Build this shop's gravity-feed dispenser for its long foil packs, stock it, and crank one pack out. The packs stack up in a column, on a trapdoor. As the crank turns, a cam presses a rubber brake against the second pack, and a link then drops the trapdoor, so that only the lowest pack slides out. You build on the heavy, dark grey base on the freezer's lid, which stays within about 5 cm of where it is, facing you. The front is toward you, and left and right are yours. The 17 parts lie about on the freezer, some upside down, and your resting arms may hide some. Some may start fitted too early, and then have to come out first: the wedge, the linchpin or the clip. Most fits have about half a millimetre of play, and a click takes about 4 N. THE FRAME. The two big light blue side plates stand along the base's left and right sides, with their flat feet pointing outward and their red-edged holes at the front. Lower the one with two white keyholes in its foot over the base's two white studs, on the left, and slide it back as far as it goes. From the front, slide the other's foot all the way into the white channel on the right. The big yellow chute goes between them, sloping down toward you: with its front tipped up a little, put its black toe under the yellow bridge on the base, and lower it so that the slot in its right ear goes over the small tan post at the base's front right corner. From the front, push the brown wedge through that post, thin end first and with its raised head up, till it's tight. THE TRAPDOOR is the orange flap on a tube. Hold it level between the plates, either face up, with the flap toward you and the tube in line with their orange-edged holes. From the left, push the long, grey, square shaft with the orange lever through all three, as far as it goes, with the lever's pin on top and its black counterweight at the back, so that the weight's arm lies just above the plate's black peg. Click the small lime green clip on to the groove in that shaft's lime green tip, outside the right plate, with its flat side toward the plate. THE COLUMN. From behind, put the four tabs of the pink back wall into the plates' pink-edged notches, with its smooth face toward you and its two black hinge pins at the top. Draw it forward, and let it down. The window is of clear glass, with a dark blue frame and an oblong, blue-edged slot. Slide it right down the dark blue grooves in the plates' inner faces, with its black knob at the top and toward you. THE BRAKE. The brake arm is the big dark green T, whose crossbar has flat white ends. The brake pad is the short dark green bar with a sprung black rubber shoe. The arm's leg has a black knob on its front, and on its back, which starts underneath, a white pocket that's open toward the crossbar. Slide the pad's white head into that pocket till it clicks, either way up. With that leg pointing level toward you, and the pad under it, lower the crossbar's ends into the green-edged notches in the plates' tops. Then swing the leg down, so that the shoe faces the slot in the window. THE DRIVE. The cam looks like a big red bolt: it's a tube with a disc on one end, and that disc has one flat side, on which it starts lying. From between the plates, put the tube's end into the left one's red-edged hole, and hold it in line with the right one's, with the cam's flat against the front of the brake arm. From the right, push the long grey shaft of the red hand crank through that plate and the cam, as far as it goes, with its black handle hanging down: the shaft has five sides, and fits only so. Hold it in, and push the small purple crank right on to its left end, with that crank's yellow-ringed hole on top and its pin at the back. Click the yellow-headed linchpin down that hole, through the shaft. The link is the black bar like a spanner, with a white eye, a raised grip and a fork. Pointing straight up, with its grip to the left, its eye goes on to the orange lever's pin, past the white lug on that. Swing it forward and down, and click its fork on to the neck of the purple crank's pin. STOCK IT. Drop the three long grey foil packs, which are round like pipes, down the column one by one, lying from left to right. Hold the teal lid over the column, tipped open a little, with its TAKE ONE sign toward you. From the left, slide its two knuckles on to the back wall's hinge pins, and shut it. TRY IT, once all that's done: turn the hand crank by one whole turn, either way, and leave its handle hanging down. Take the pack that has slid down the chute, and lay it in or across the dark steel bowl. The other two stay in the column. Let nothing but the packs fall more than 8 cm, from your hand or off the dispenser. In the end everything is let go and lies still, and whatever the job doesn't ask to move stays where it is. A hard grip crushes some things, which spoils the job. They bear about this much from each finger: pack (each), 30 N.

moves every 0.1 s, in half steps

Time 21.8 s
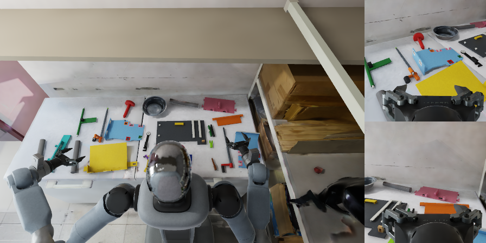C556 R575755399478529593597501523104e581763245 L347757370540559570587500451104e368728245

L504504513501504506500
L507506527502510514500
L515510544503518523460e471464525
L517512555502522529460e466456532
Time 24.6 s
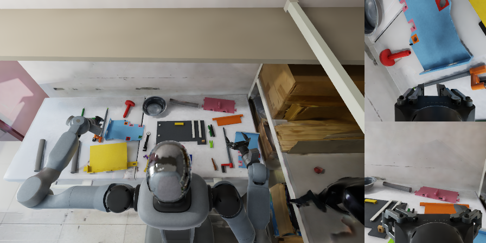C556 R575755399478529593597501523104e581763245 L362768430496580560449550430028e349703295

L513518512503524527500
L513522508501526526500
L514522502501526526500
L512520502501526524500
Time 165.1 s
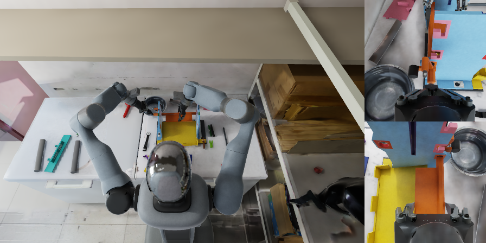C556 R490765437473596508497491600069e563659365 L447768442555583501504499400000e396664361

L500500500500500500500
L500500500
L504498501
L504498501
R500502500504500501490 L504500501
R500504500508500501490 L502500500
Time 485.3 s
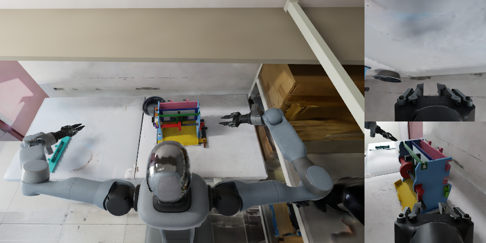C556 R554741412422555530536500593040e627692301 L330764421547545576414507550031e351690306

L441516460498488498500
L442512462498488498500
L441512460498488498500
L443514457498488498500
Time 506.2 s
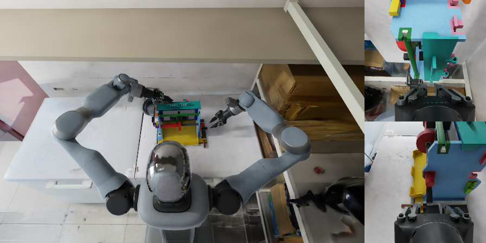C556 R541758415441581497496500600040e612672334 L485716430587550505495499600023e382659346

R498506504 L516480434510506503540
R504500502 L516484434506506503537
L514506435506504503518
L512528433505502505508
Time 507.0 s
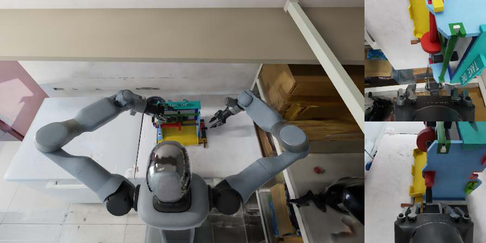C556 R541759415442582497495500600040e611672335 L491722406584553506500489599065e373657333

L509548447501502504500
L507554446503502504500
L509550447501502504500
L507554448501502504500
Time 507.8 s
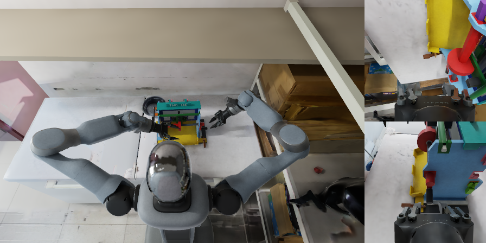C556 R541759415442582497495500600040e610671335 L494743389581558510500482598065e370660331

L503562460501500506500
L502566468501500506500
L501572478503496508500
L501570478503498508500
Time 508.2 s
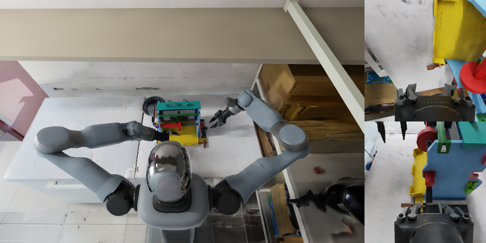C556 R541759415442582497495500600040e610671335 L495756385578562514499479598065e371662334

L502570484503498508500
L502572496505496509500
L501566496505496509500
L499542494
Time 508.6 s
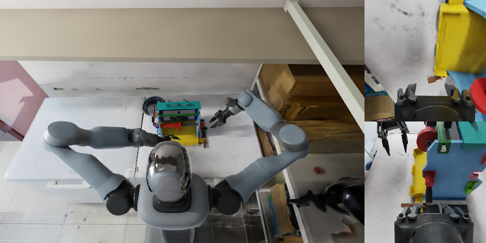C556 R541759415442582497495500600040e610670335 L495768385574565520497474597065e374664341

L502534498501498504500
L503534508503498504500
L503534506503500504500
L503526510503498504500
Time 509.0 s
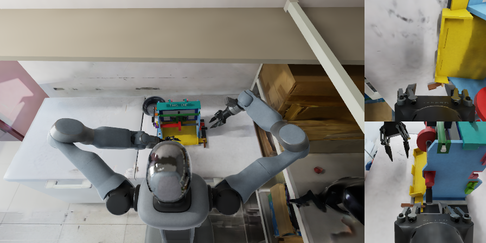C556 R541759415442582497495500600040e610670335 L496775387572566522496472596065e377665346

L503520506
L501516504502500502500
L499514506504498502500
L501514504
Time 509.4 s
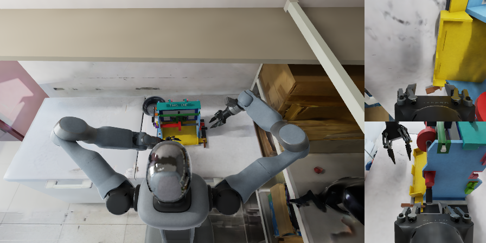C556 R541759415442582497495500600040e610670335 L497777388571566525495470595065e379666349

L502516500
Re494490501 L502516502502500502500
Re494490501 L499510504
L500504500
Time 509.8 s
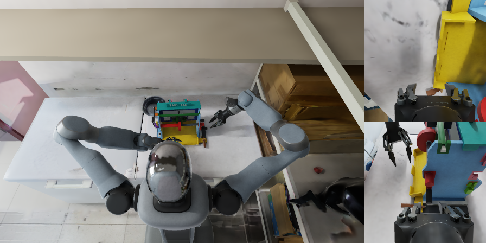C556 R541759415442582497495500600040e609669335 L497779389570567526495469595065e380667350

hold
hold
L498504500
L498504500
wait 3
R488516498
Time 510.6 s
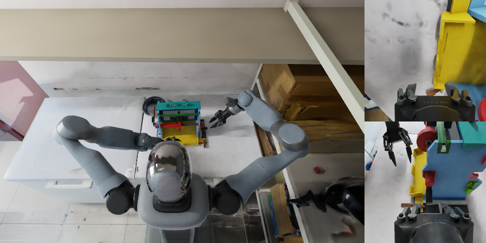C556 R541759416442582498495500600040e609669336 L497780389570567526495469595065e380667350

R478530499
R477534493
R485522494
R486516496
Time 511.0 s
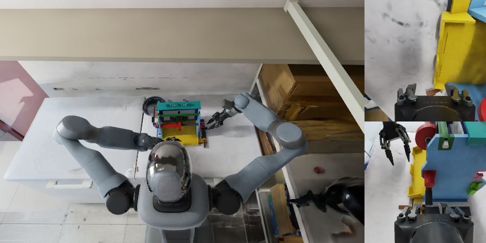C556 R538764416443582498495500600040e608670338 L497780389570567526495469595065e380667350

R486516496
R488516497
R490514497
R488512497
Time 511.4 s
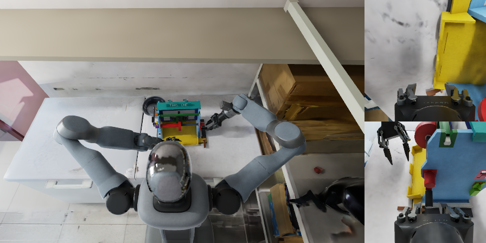C556 R536767415443582497495500600040e608671339 L497780389570567526495469595065e380667350

R490508497
R492508497
R490512499
R492508499
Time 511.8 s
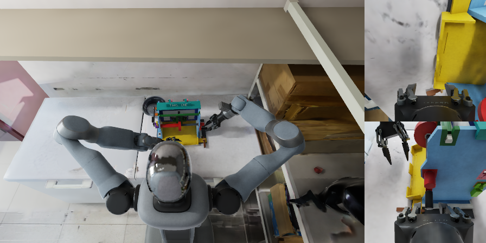C556 R535769415443582497495500600040e607671340 L497780389570567526495469595065e380667350

R494502497
hold
R498500498500500500460
R498500498500500500460
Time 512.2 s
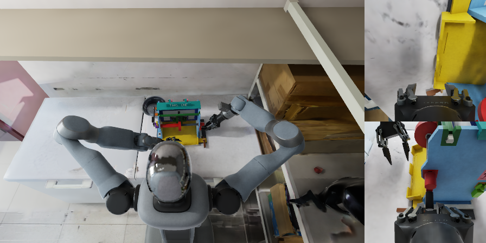C556 R534769415443582497495500600023e607671340 L497780389570567526495469595065e380667350

R498500500500500500473
R500500500500500500482
R500500500500500500482
R500500500500500500482
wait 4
R501500496
R501500490
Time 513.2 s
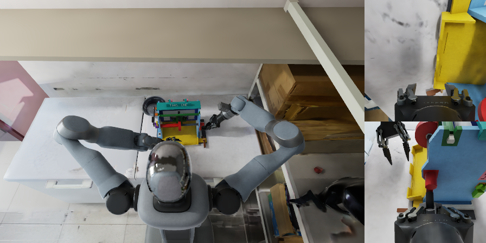C556 R534769415443582497495500600019e607671340 L497780389570567526495469595065e380667350

R500498482
R501496478
R502492472
R502488468
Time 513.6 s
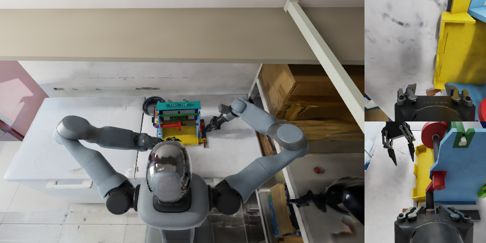C556 R534768410443582497495500600019e610671336 L497780389570567526495469595065e380667350

R500482468
R500478468
R500472472
R499468474
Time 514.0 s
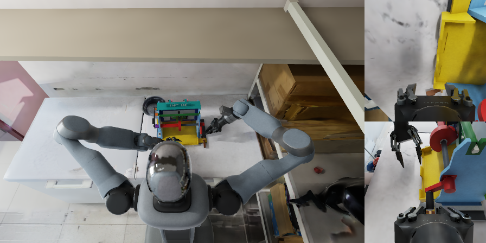C556 R535764404443582497495500600019e613670330 L497780389570567526495469595065e380667350

R501466480
R500466486
R499464492
R501462494
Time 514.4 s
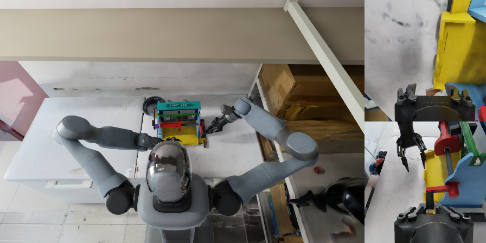C556 R535758401443582497495500600019e614669326 L497780389570567526495469595065e380667350

R500462500
R499462504
R499462510
R498462514
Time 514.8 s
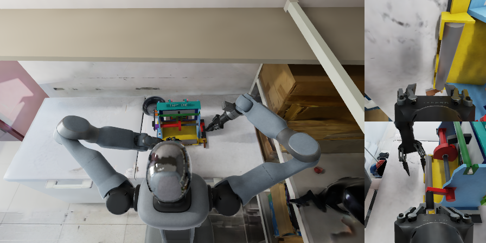C556 R535751402443582497495501600019e614667325 L497780389570567526495469595065e380667350

R497464520
R499466524
R498470528
R500472532
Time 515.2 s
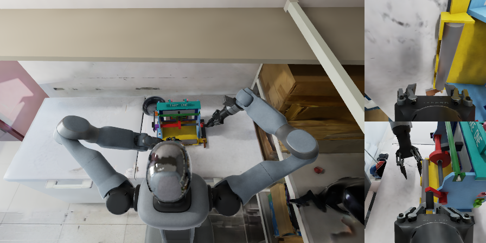C556 R534745406443582497495501600019e612664327 L497780389570567526495469595065e380667350

R500478534
R499482536
R499488538
R499492538
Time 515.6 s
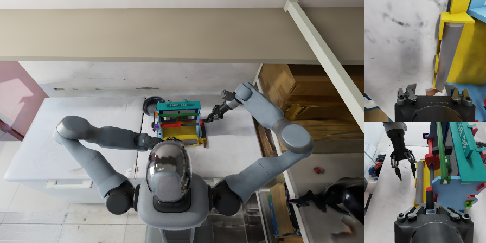C556 R534742413443582497495500600019e608663332 L497780389570567526495469595065e380667350

R499498538
R499502538
R501508536
R501512536
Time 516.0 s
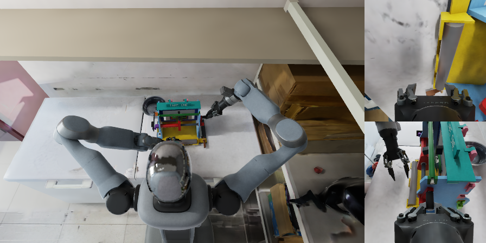C556 R534743420442582497495500600019e604663338 L497780389570567526495469595065e380667350

R502516534
R500520530
R501524526
R501526524
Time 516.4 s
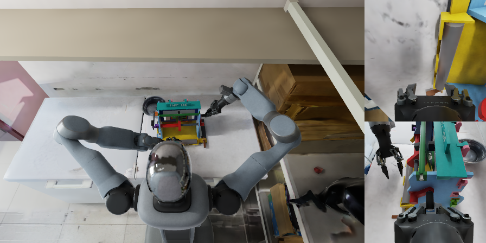C556 R533747426442582497495500600019e601665343 L497780389570567526495469595065e380667350

R501530520
R502534518
R500536512
R501536508
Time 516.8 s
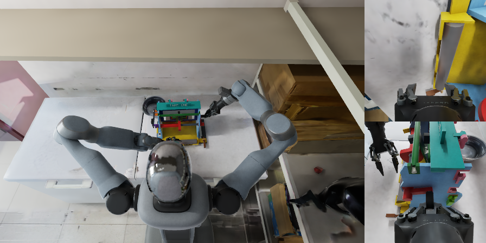C556 R533753428442582497495500600019e600667347 L497780389570567526495469595065e380667350

R502536502
R502538498e495502507
R503538492e498502502
R503536488
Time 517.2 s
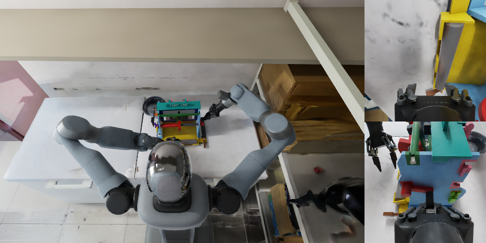C556 R533759428442582497495500600019e599668348 L497780389570567526495469595065e380667350

R502534482
R503532478
R503528474
R504524472
